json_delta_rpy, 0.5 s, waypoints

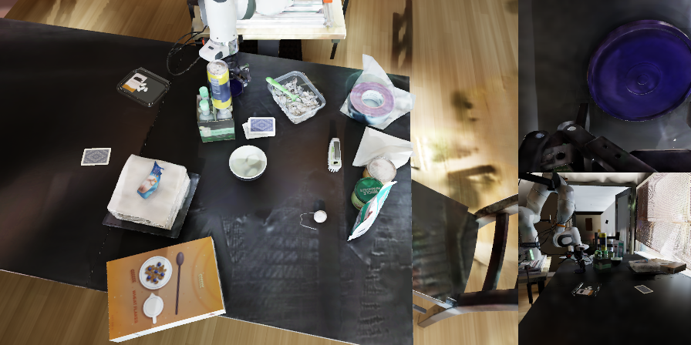R 377 -143 12, 22 3 -98, -8 100 1, 88. Camera 1186 -33 950, -46 0 -89, -1 100 0

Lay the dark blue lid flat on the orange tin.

{"arm": {"position": {"x": -5.1, "y": 0.3, "z": -10.3}, "rotation": {"roll": -0.6, "pitch": 0.3, "yaw": 0.8}}}
